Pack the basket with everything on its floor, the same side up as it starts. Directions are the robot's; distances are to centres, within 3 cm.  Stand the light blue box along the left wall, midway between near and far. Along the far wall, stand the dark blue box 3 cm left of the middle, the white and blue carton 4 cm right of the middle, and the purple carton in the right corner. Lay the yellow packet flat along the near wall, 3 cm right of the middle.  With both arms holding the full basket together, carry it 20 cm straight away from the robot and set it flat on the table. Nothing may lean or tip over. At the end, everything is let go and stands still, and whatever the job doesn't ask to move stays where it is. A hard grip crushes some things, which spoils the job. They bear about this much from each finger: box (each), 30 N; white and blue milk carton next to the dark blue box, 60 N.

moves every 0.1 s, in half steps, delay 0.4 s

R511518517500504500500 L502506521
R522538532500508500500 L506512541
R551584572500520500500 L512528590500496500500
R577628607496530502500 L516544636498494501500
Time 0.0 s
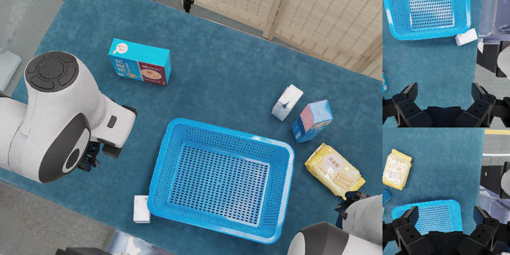C572 R567701258500600500462500408085e523618148 L450703305499600497465497406085e407617197

R604664635493538503500 L518566679496492502500
R619684652489542505500 L520586704493490503500
R627690666489542505500 L522602718492492506500
R628688672490542506500 L523608722492492506500
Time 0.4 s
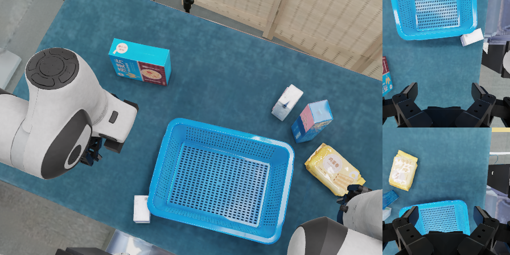C572 R571706266502600505456505410085e527615158 L451704312501600501466502406085e410614204

R611680651491536504500 L525606721493494505500
R593668626493530503500 L527598721496494502500
R562626582494520502500 L527580705497494499500
R537584547496514502500 L527564690497494499500
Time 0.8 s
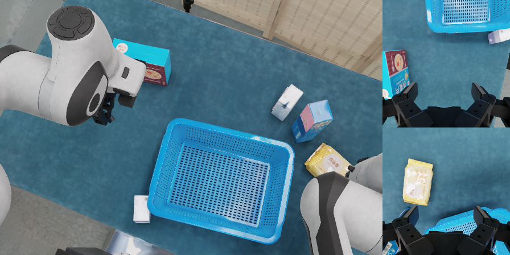C572 R586730286501600503439503420085e540611189 L455715340501600501472502404085e420610231

R520538522500508500500 L521544643
R512508508500506500500 L515530600
R507494501 L510516554
R506494500 L506504524
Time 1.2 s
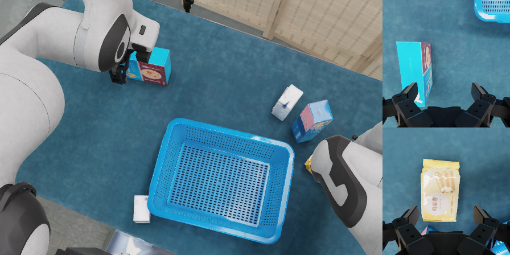C572 R597753301500600499431499428085e553618216 L458728369499600501476501403085e430616260

R505496496 L500498506
R504498494 L500498500
R504498494
R502498495 L498504496
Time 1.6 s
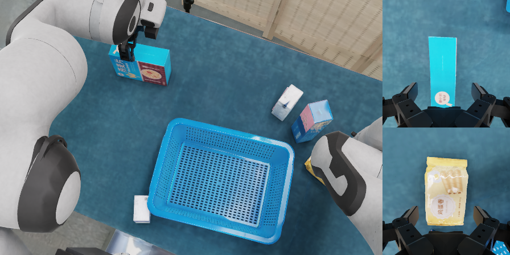C572 R597754303500600500430500428085e555621220 L460731382498600502477501403085e434623273

R498498496 L497504499
R497498497 L498504501
R496498500
R496498500 L502504504
